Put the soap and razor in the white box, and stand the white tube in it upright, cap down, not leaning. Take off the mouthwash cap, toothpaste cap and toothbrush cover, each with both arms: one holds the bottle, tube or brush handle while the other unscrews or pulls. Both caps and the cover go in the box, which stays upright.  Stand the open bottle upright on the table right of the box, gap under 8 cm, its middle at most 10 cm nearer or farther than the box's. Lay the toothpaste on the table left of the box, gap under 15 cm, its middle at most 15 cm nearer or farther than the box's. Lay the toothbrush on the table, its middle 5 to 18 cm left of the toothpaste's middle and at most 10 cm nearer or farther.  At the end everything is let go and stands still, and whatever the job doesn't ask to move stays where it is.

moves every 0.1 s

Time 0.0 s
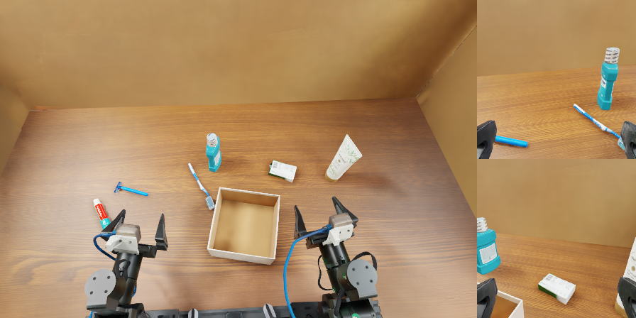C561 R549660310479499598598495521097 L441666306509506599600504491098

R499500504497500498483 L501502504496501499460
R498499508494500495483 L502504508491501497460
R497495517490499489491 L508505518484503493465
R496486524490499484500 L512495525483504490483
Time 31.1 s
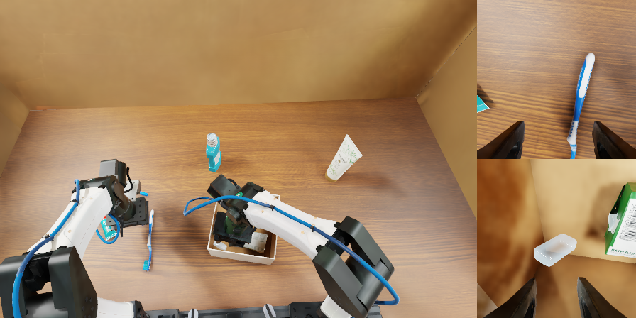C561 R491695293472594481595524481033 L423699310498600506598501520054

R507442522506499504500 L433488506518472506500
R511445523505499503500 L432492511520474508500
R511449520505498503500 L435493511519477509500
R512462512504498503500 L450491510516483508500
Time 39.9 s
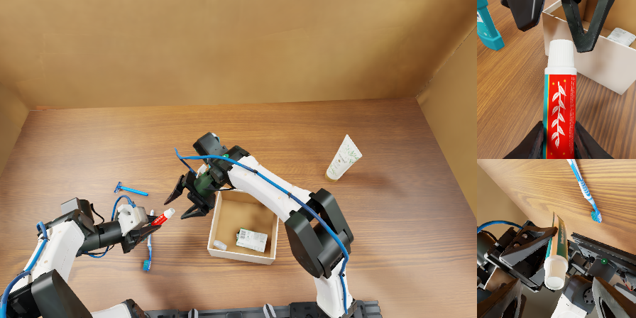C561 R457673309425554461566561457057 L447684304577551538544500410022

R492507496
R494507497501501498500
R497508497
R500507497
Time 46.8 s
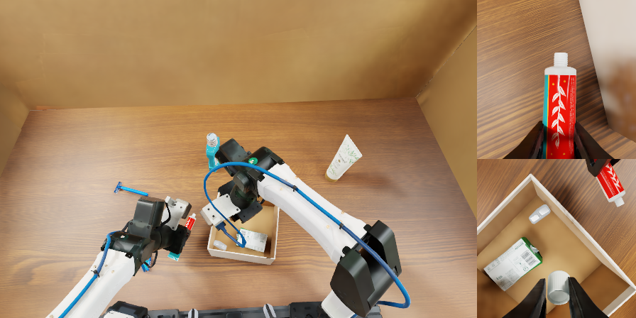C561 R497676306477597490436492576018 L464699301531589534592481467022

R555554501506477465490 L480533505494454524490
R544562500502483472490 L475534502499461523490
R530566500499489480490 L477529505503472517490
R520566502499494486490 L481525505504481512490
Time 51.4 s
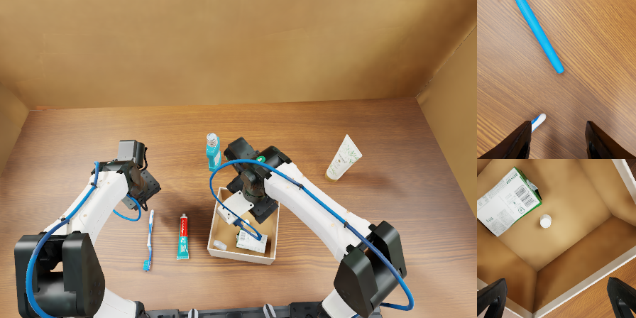C561 R508678317489599507436488576087 L427695330488598517566495575043

R495484528500536531516 L452499541492460486500
R491485527497535534500 L456500536492463488500
R487490529494534537500 L471505519491471490500
R486494528490532538500 L482510506490477491500
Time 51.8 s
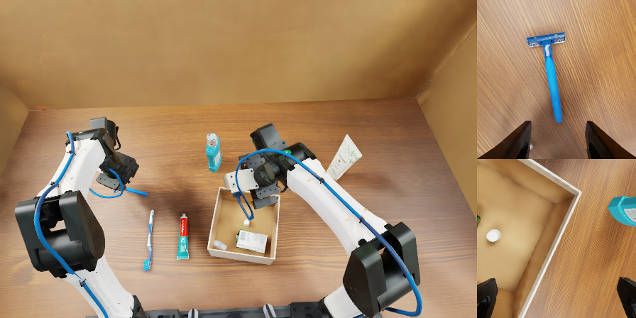C561 R508677331462591518475471592096 L414695339495600503536499593043

R484499530487529541500 L493509499492486494500
R482502533485527544500 L496507502496491496500
R480509537481522548500 L498504503499494498500
R479514537477517550500 L497503502499495498500
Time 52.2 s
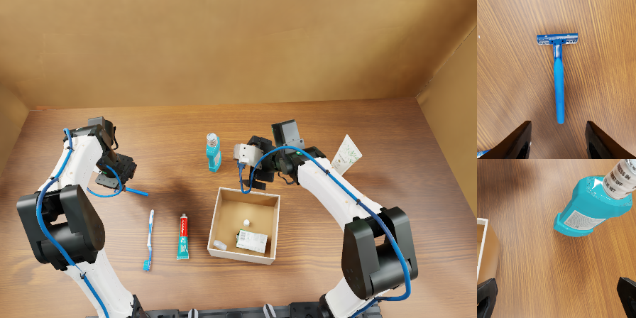C561 R504678349433567531515471595096 L413696338498600499530501595043

R477504538479508549500 L497504501499496498500
R476493537481501547500 L497504501499496499500
R479489521485496538500 L497504501499497499500
R483487509487492530500 L498502501
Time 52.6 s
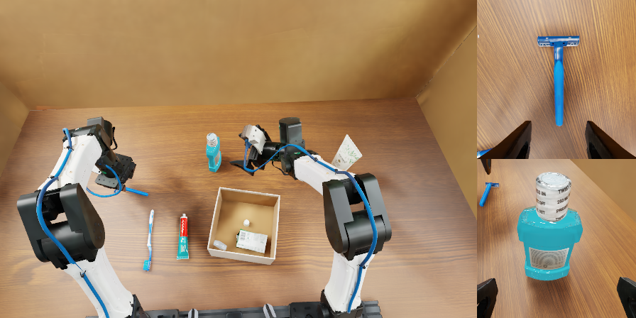C561 R498681363412537531529490595096 L412697339500600498527502596043

R488488498489492519500
R492490496491494511500
R495490498495496506500
R497489501499498504500
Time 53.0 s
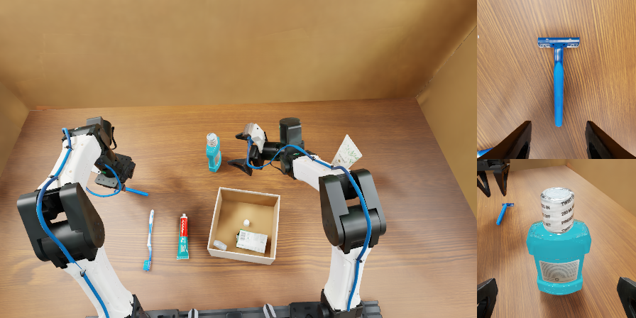C561 R496680362408530524526501597096 L412697339500600498526502596043

R497491501499498503500
R498492501499499503500
R498493502
R499496501
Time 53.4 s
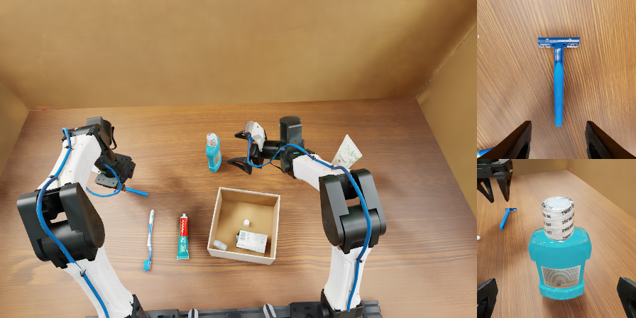C561 R496678362407528523525502597096 L412697339500600498526502596043

R500498501
hold
hold
hold
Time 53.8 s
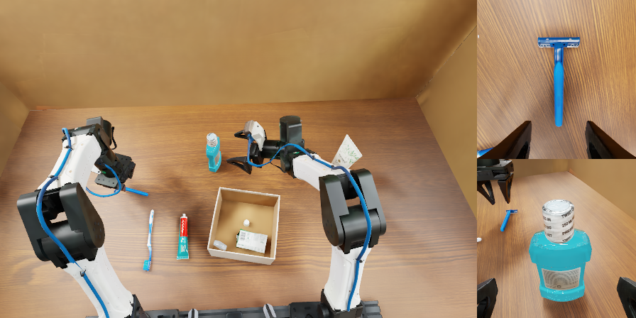C561 R495678362407527523524503597096 L412697339500600498526502596043

hold
R497505501 L502510493497500500500
R494510500499499500500 L503518486495500499500
R487520501 L503530485494500499500
R481526503497499499500 L502538486495500499500
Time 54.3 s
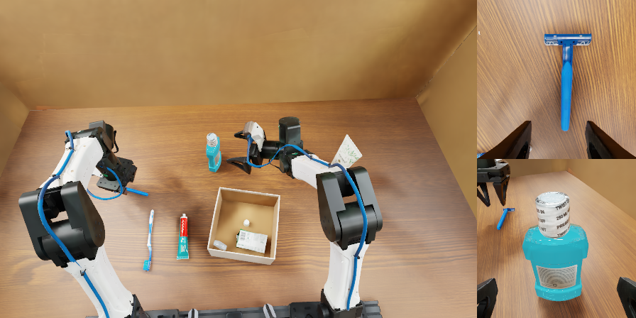C561 R495680363406527523525502597096 L413700337501600496526504596043

R474532504497499499500 L500537495498500500500
R468534506 L499532499500499500500
R469532507499501499500 L499522502501500501500
R472530507 L499516501501500501500
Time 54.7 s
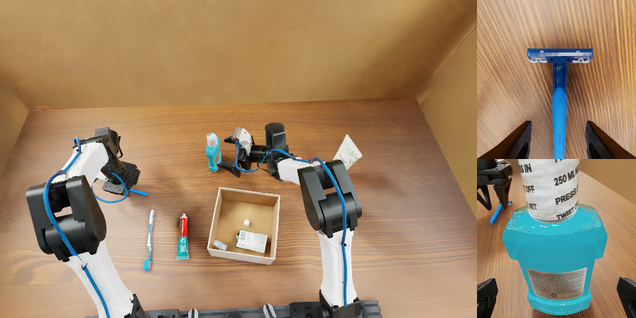C561 R486692365406526521522503597096 L412709339500600498526502597043

R477523507499503499500 L500511498
R480518507500503498500 L501509495
R485512505500503498500 L501508493
R488508504 L501508493
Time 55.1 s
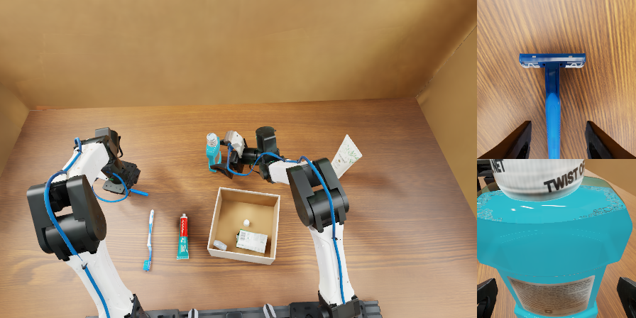C561 R481697367406527522523502597096 L412710340500600499526501597043

R492505503 L501508493
R494504502 L501506495
R495503500 L501503498
R494503499
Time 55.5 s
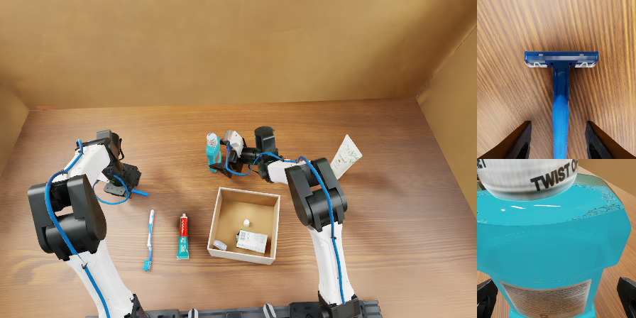C561 R480698367406527523524502597096 L412712339500600498526502597043

R494503499
R494502499
R496502499
R498502500
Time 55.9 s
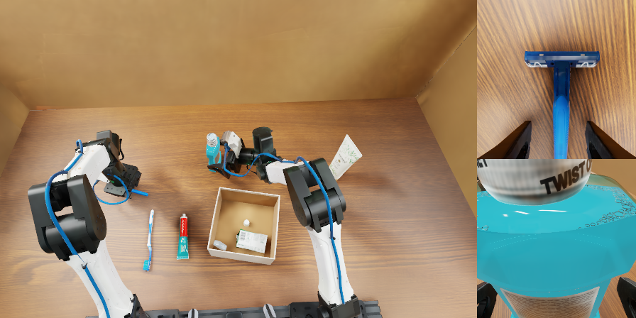C561 R479698367407528523525502597096 L412712338500600497526502597043

hold
hold
hold
hold
hold
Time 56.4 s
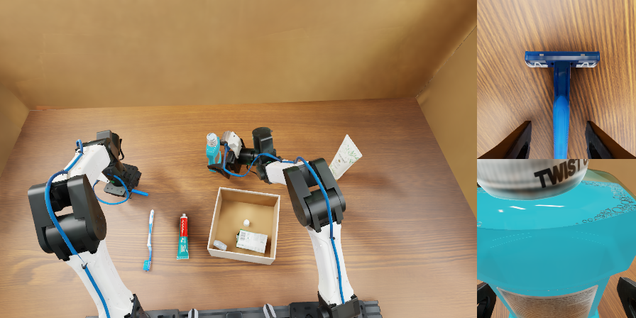C561 R479698367407528524525502597096 L412712338500600497526502597043

R500500499500499500460 L500500500500500500460
R500499499500500500460 L500500500500500500460
R500500499500500500460 L500500500500500500481
R501500501500500500460 L500500500500500500492
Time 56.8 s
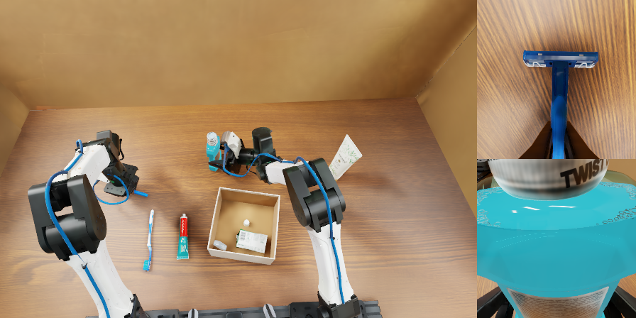C561 R478698367407528523524502597066 L412712338500600497526502597009

R501500500500500500460 L500500500500500500492
R501500501500500500460 L500500500500500500492
R501487501502500501490 L498485508504500501492
R500474502504500502490 L496470517508500501492
R505473496504500500490 L504458514509503502491
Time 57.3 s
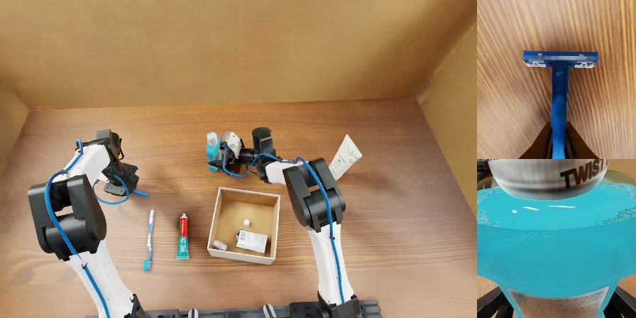C561 R479698367407528523524502597066 L412711339500600498526502597009

R510471489504500498490 L511446511509505502491
R523468482512501495490 L529443495507512503492
R533464477520501493490 L545444486506519504491
R540466478528501490490 L558448479506527506492
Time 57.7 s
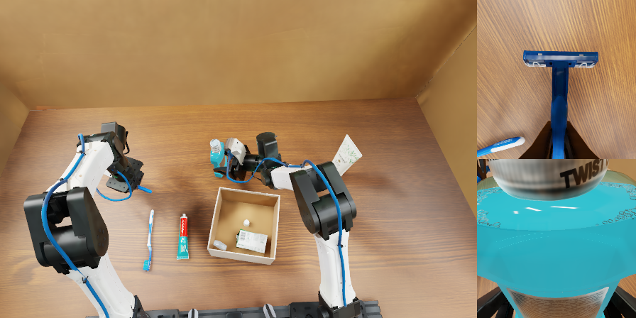C561 R485698360410534526526497596066 L422698337498600502537499593009

R545468483533502488490 L563454474505531507491
R536470493532501490490 L563457474506533508492
R526472502529500492490 L562456474507534509491
R514473505522499495490 L563454477509535509492
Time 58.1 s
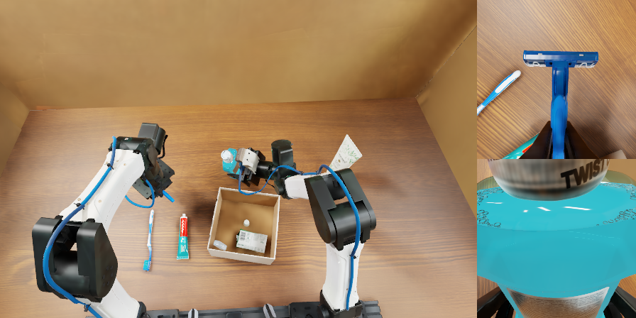C561 R495697357414537535526474593066 L446686329493599508567499574009

R509474504516499497490 L563452480510536508491
R506474503512499499490 L564459477510536508491
R506474503510500500490 L565464477510537507491
R506474502509500501490 L567471477510537507491
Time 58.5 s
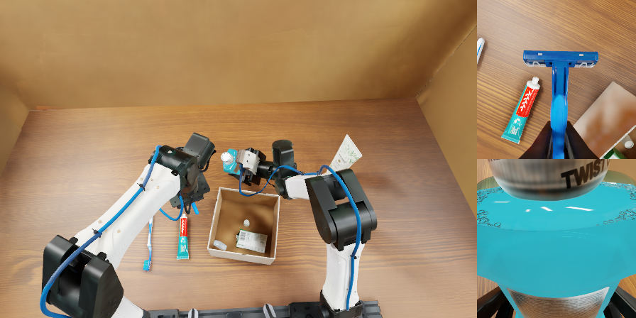C561 R495697357414537536525469592066 L467679321490598514589502546009

R506474502508500501490 L568477478509537507491
R504475502507500501490 L566478477509536507491
R499477501506499502490 L565480478509535507491
R497485499504498502490 L547496480507529509491
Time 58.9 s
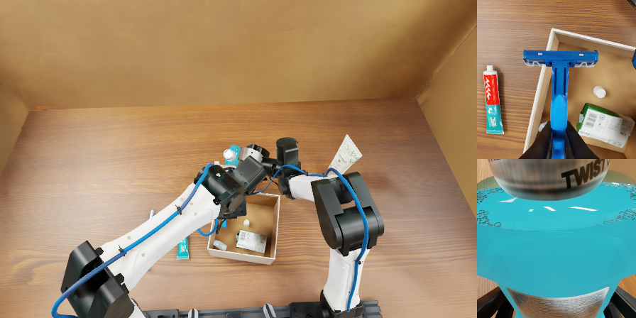C561 R498691358415534540527462589066 L493676311492596525600508503009

R497495498 L532509482505524510491
R497501496 L512523491503515508491
R497501497 L501534497502510506491
R498502497 L492541501501506505491
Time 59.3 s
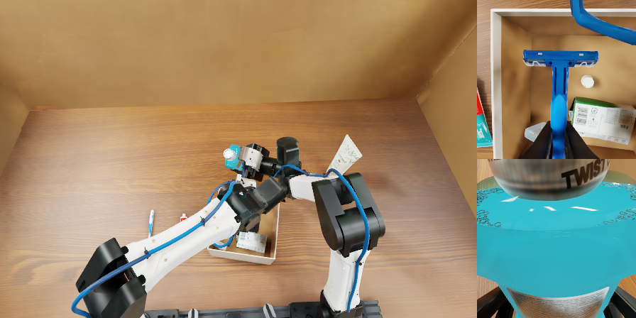C561 R497690358414533540526461589066 L499685307490595529598514488009

R499501499 L491542502501504504491
L492539503501503503491
L493537503501502502491
L495531504
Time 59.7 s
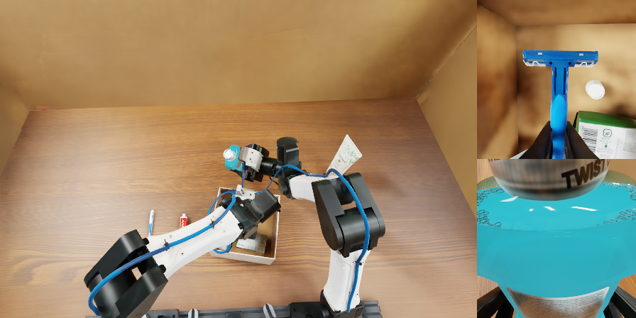C561 R497690358414533539525462589066 L499700307491595530598514486009

L496526505501501501491
L498517506502501500491
L498511506
L498504506
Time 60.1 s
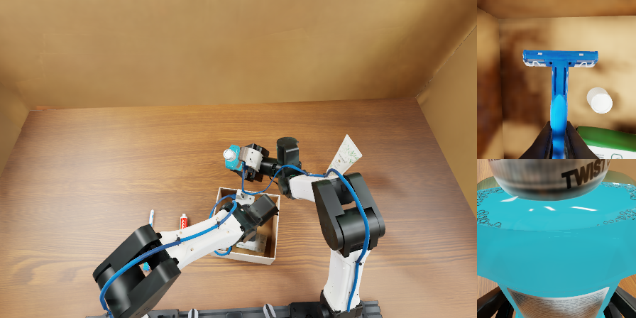C561 R497690358414533539525462589066 L499706308491595531598513486009

L497500505
L497498505
L497497505
L497497505
L497497505
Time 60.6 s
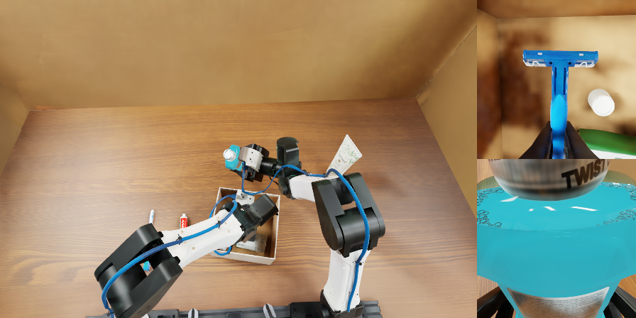C561 R497690358414533539525462589066 L499707308491595531598514486009

L497497504
L499497503
L500498502
L500498501
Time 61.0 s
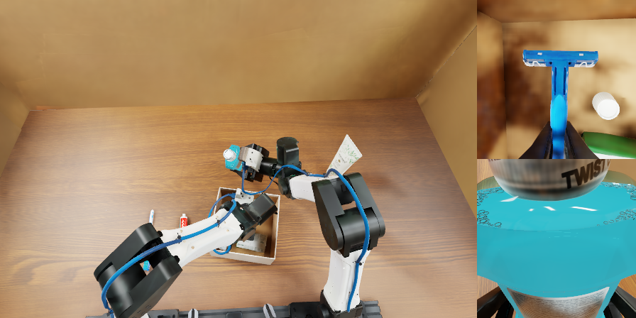C561 R497690358414533539525462589066 L498707309490594531598515485009

L501498501
L501498500
L501498500
L501498500
L501498501
L501498500
L501498500
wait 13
L500500500500500500514
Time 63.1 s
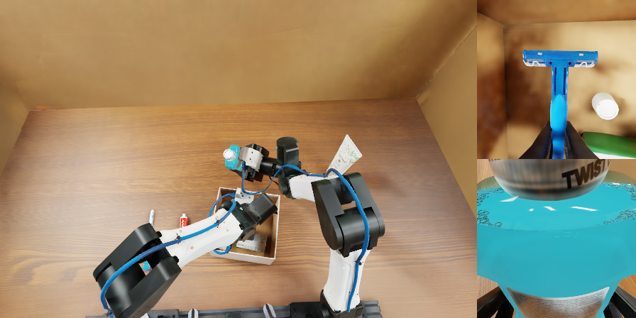C561 R497690358414533539525462589066 L498707309491594532598515485010

L500500500500500500512
L500500500500500500509
hold
hold
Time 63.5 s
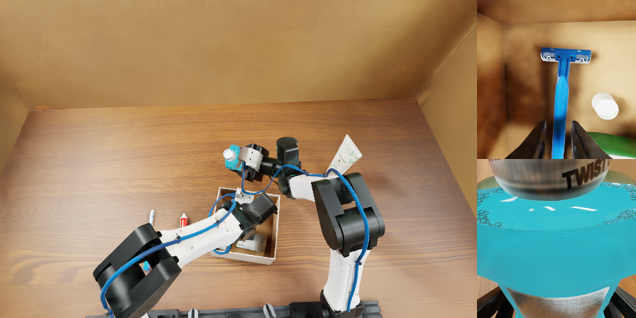C561 R497690358414533539525462589066 L498706309491594532598515485021

hold
L507487505503500496500
L514474511506500493500
L514465511506500493500
L513461510505500494500
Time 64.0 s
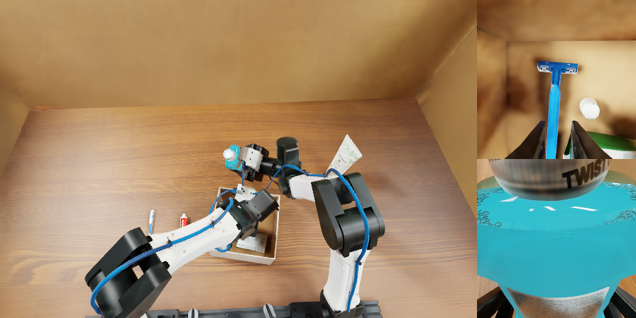C561 R497690358414533539525462589066 L501701311495593536598511486021

L510456505503500496500
L510452502502500497500
L511445501502501497500
L512441500502502498500
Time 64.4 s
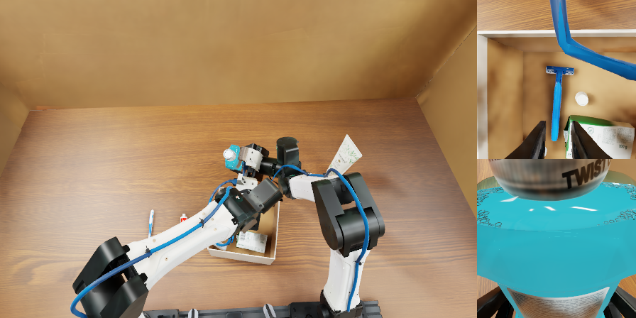C561 R497690358414533539525462589066 L501687312496593536599510486021

L509450502500509502500
L507460505499515506500
L501470512498527510540
L498477519498537512540
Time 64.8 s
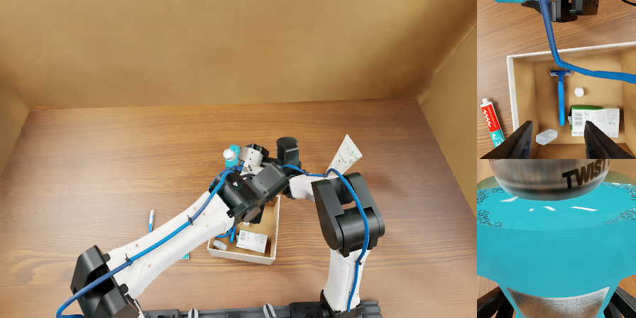C561 R497690358414533539525462589066 L502668313497593537595514472050

L495484526498546515522
L495488528497551516500
L497489527497555517500
L498489527498557517500
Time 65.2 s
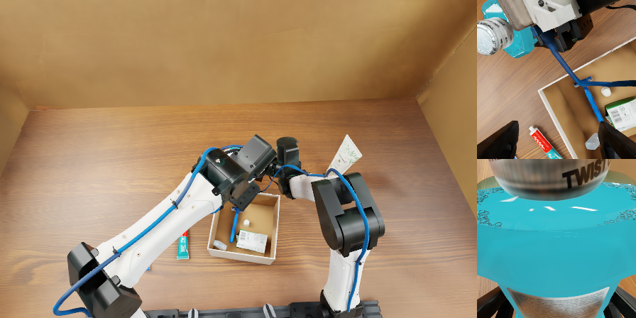C561 R497690358414533539525462589066 L498660323501592539571527435063

L499489526500558517500
L500489527501559516500
L499490526501559517500
L499490526502559517500
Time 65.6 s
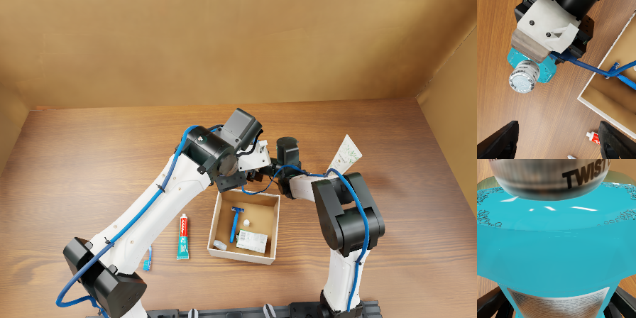C561 R497690358414533539525462589066 L495653332507591540524537411063

L499497525502559517500
L499503525503560517500
L499513523502556516500
L501520521501553515500
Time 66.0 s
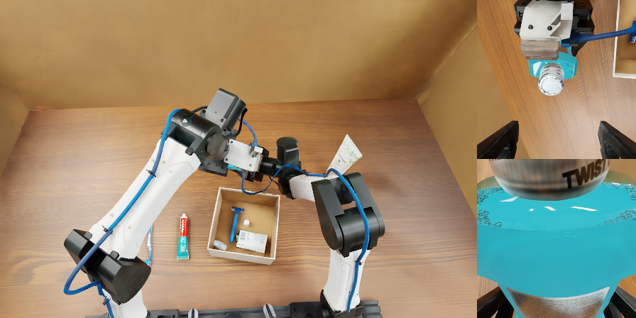C561 R497690358414533539525462589066 L491651340511591539471540413063

L505519518501543510500
L509515516502534506500
L510511510500522502500
L510510505498514500500
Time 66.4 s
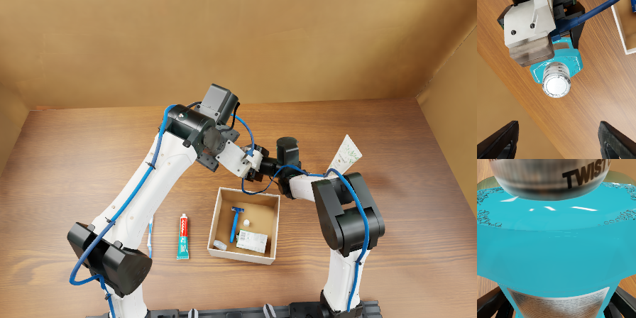C561 R497690358414533539525462589066 L490653344515591538444539427063

L509511503497508499500
L508510503497505499500
L508510503497504498500
L508510504497503498500
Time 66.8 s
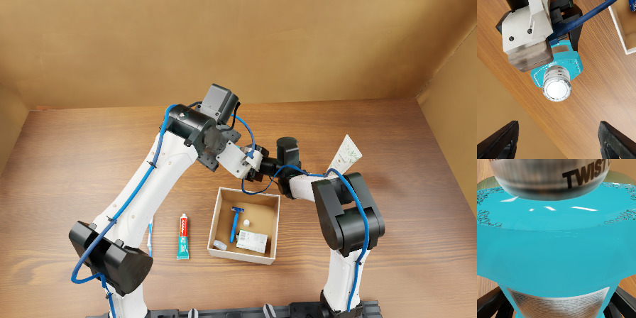C561 R497690358414533539525462589066 L491653344516592537441539430063

L506509503497502498500
L504505502
L502500501
L501498501
